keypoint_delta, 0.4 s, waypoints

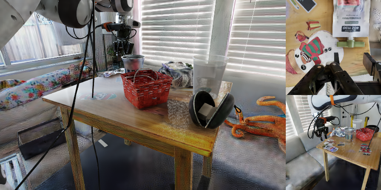R -118 181 928, -11 99 -13, -76 0 65, 46. Camera 248, -1 39 92, 100 2 0

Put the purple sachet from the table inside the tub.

R484559491522500477471500521
